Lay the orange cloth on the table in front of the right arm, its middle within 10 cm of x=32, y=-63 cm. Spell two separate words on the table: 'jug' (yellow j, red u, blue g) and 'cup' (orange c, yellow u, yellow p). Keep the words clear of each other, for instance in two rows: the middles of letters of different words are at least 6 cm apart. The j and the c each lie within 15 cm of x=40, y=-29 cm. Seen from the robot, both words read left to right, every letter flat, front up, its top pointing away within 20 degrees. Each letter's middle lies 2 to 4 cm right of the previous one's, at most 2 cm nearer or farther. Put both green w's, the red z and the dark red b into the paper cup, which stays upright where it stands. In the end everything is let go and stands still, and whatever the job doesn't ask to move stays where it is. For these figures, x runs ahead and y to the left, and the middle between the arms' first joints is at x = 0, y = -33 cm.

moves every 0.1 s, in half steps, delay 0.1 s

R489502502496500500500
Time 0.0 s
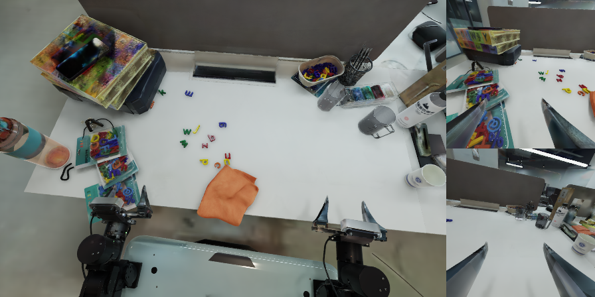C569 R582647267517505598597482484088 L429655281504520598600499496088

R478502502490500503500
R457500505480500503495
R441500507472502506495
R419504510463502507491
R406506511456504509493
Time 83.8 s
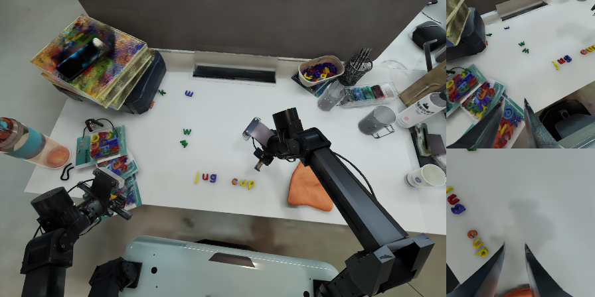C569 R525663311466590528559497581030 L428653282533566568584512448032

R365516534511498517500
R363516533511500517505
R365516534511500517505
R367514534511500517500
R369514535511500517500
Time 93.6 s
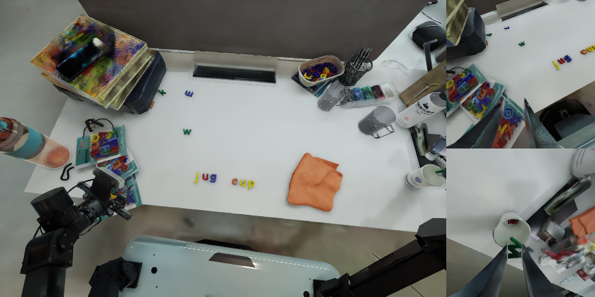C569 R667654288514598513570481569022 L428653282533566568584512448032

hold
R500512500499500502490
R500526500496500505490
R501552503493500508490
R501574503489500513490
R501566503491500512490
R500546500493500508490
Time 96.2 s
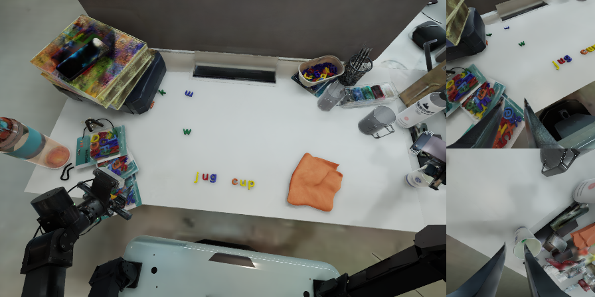C569 R647652292506599516567485573028 L428653282533566568584512448032

R363500538507494520500
R362500537507494520500
R362500537507494520500
R362500537507494520500
R359500538507494520500
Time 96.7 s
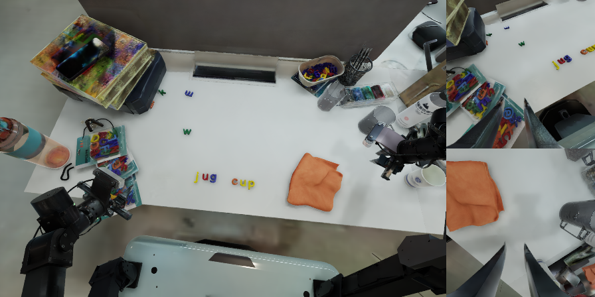C569 R610652301487597520562492578028 L428653282533566568584512448032

R359500538507494522500
R359500538507494522500
R359502538507494522500
R360508536509494521504
R359514538508494523500
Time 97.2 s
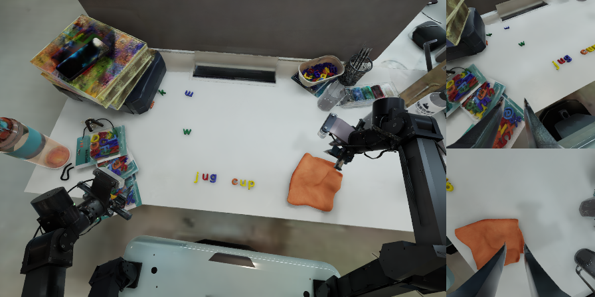C569 R579653308472593523557497582029 L428653282533566568584512448032

R360520541508494523500
R362526541508494523500
R363532539508496523500
R360530541510496523500
R359528542510494523500
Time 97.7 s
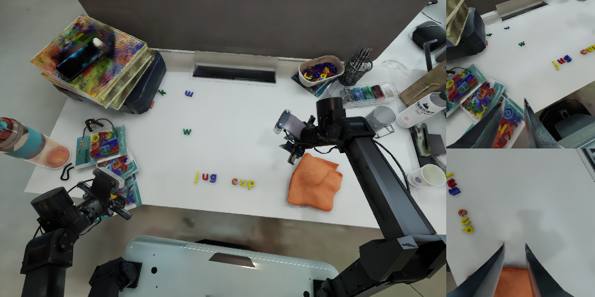C569 R545658315456586526551500586032 L428653282533566568584512448032

R359528542510494523500
R359526542510494523500
R357520544512494524500
R357520544512494524500
R357522544513494522500
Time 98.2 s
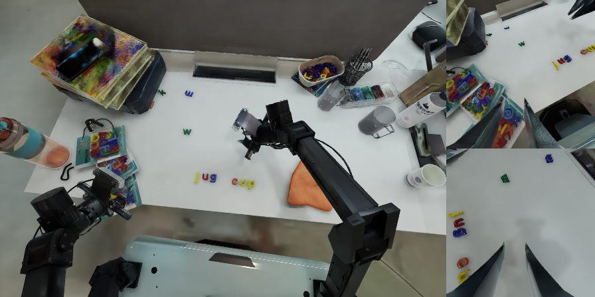C569 R511666323441575528544501590032 L428653282533566568584512448032

R359522544513494522505
R358520542512496524505
R363522539511496521500
R367524539510496519500
R403524529506498513500
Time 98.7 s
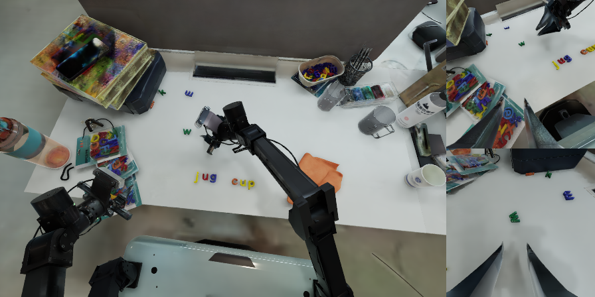C569 R477673332428562530539500592036 L428653282533566568584512448032

R438522521504502506500
R473510515
R494504510
R503502510
R503502510
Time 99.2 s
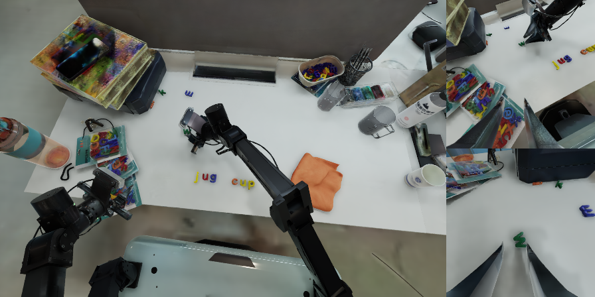C569 R465676334425559530537499593036 L428653282533566568584512448032

R503502510
R503502510
R502500507
R499500504
hold
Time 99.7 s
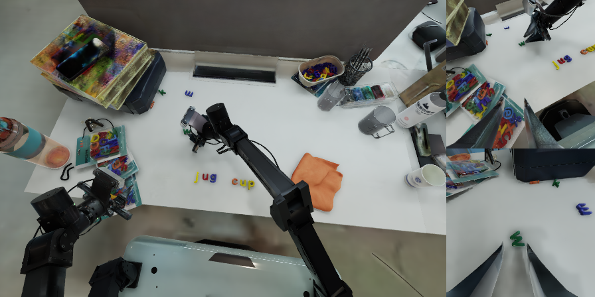C569 R466677335426559532539499592036 L428653282533566568584512448032

hold
hold
hold
R488516504500502500500
R477530510499504502500
R478540507
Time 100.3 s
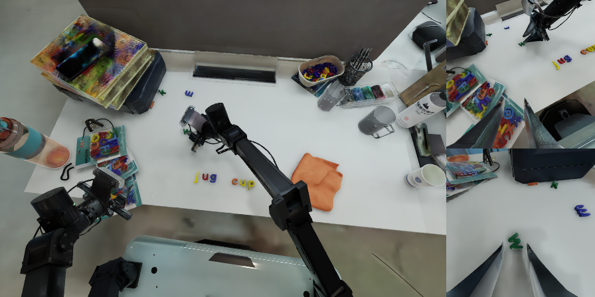C569 R465678337426558533540499592036 L428653282533566568584512448032

R483536504
R492514503
R498506499
R499506497499502497464
R499504497499502497464
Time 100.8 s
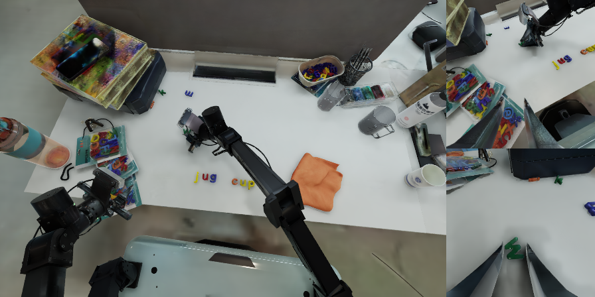C569 R462682338425557534541499591031 L428653282533566568584512448032

R501504496497500497474
R501504496496500499474
R509492493498500499474
R517478489
R521466489
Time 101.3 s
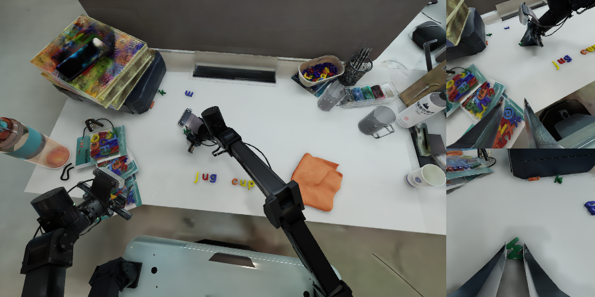C569 R462682337426559534541499591027 L428653282533566568584512448032

R520454493
R512462496
R505478498
R501490496
R501490498
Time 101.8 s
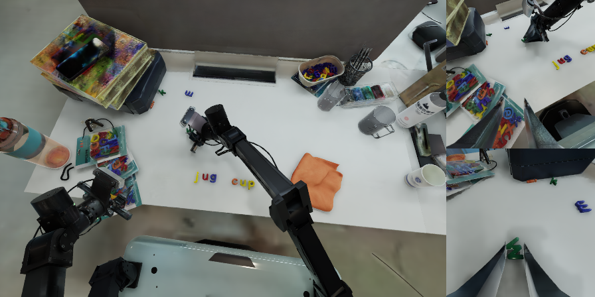C569 R466678336427559534542500591027 L428653282533566568584512448032

R497486497
R497484497
R499488497
R498494499
hold
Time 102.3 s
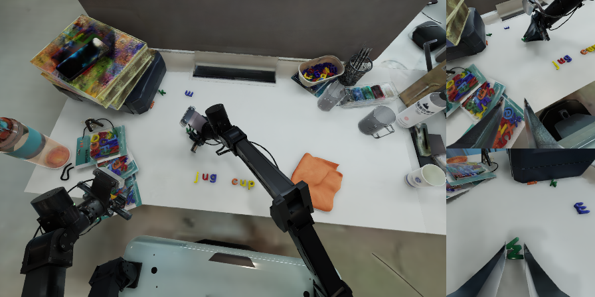C569 R466677336426559534541500591027 L428653282533566568584512448032

hold
hold
hold
R527498496498500495490
R557494490495502492490
R598480484492504488490
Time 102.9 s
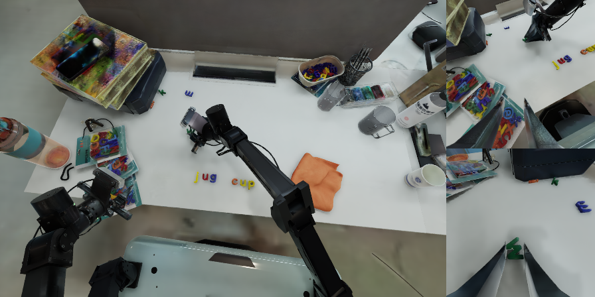C569 R469677333428561532541501591027 L428653282533566568584512448032

R629468487492508486490
R641470484491508484490
R639474478490506481490
R639478474490504481490
R637480471488504480490
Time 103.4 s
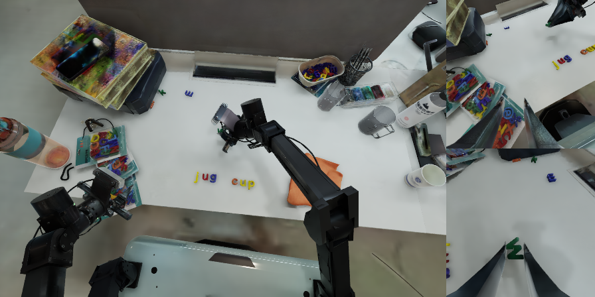C569 R499669331437571532547501588027 L428653282533566568584512448032

R637480471488504480490
R641480468488506480490
R643482469488506480490
R643482469488506480490
R643484467487506478490
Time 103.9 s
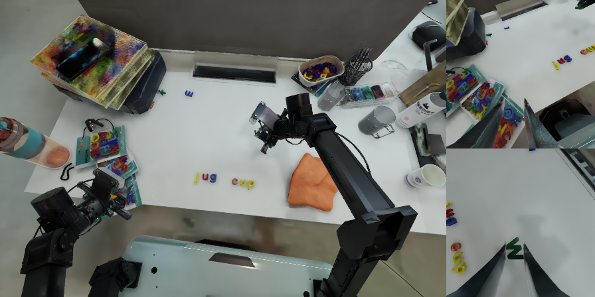C569 R532662325449581530552501586027 L428653282533566568584512448032

R641482467487506478490
R641482467489508479490
R643484463489508479490
R644486461489506479490
R642488458489506479490
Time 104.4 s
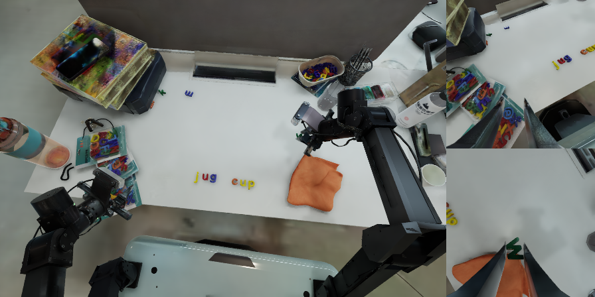C569 R570656319466590527558498581027 L428653282533566568584512448032

R641492456489506479490
R639494455487506478490
R638496452487506478490
R639504451486508480490
R640508449486508480490
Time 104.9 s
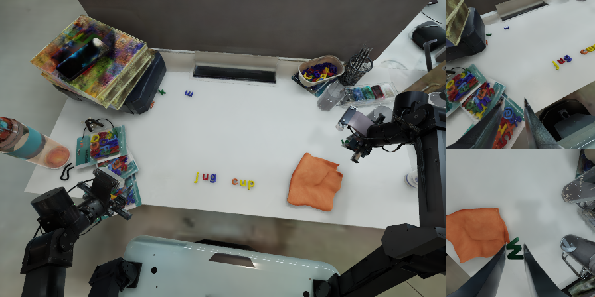C569 R600652311481595524563493577027 L428653282533566568584512448032

R638508448488506480490
R637510445488506480490
R637512445488508480490
R635512445488508482490
R636514443488508482490
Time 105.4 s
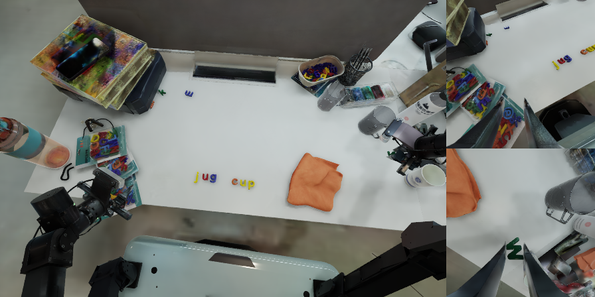C569 R634652301498598521567486573027 L428653282533566568584512448032

R632514441488506482490
R629514443488506482490
R599512454491506486490
R573512462491504490490
R535508477493502497490
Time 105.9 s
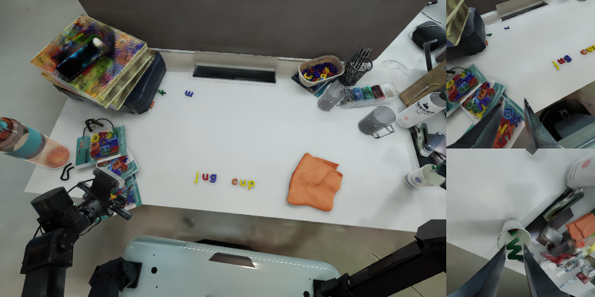C569 R665653290515598516570478568027 L428653282533566568584512448032

R507510488493500502490
R497510492493500502490
R498510493
R498510493
R498510493
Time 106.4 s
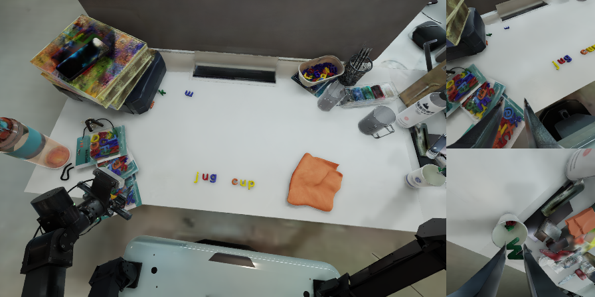C569 R666653289514598515570479569027 L428653282533566568584512448032

R500506496
hold
hold
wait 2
R501514498497500503490
R501526496496500505490
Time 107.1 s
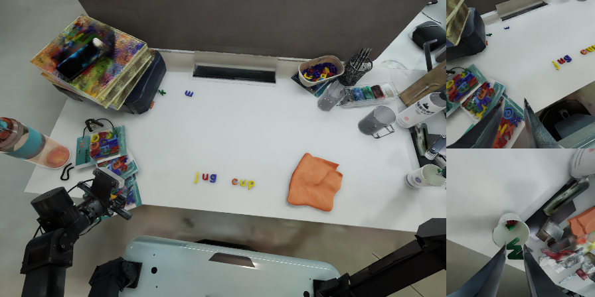C569 R666654288514598513570480569027 L428653282533566568584512448032

R503550499493500508490
R504566501492500510490
R504562501492500510490
R503544503495500507490
R501518503499498504514
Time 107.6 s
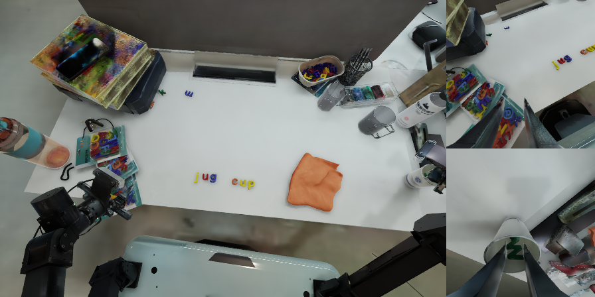C569 R667666288507599507571490570027 L428653282533566568584512448032

R499504502500498500506
hold
hold
R501492503
R501492503
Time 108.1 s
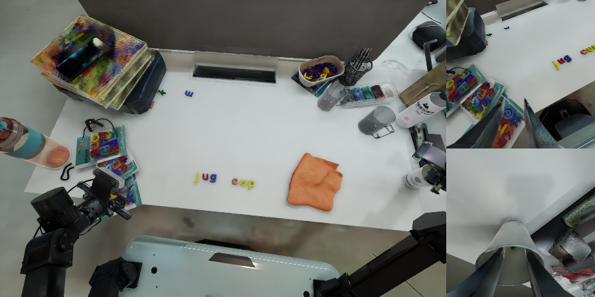C569 R667669288506600506571492570033 L428653282533566568584512448032

R502494501
R500496500
hold
hold
hold
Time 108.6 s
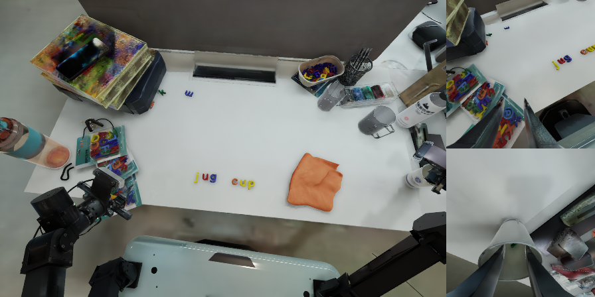C569 R667668288507600506570491570033 L428653282533566568584512448032

R500480500503502497500
R500460500507502494500
R502422490517508496500
R503400480527514497500
R510420457537532521500
R516450442543544540500
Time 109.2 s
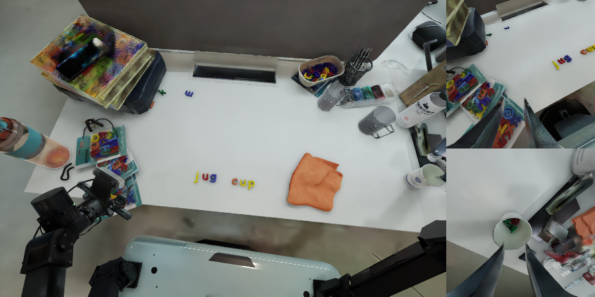C569 R667653286510598519574480564033 L428653282533566568584512448032

R515480439539546549500
R509484448538540547500
R503488469531530537500
R499490480523522528500
R496494494513512516500
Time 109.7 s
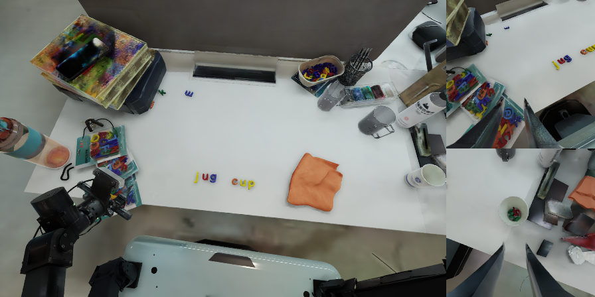C569 R672647271491589545595493531033 L428653282533566568584512448032

R495498502507504509500
R496496505
R496498505
R496500505
R496500505
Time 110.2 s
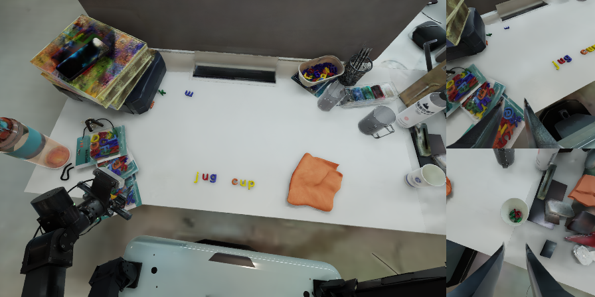C569 R671647271490587547595495530033 L428653282533566568584512448032

R499500504
hold
hold
hold
hold
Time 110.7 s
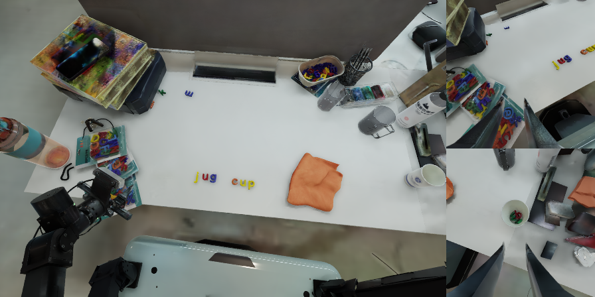C569 R671647272489587548595496530033 L428653282533566568584512448032

hold
hold
hold
hold
hold
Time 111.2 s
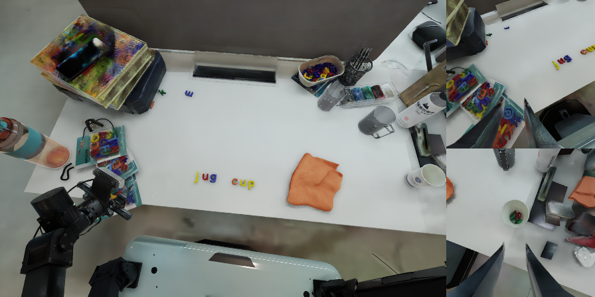C569 R671647272489587548595496530033 L428653282533566568584512448032

hold
hold
hold
hold
hold
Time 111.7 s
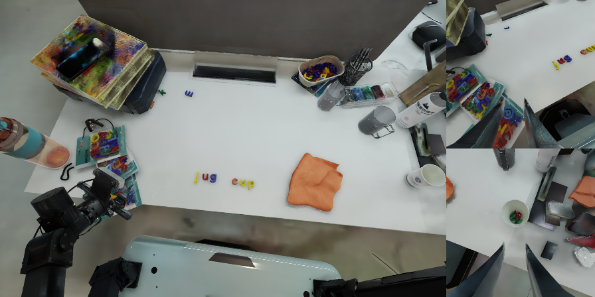C569 R671647272489587548595496530033 L428653282533566568584512448032

done
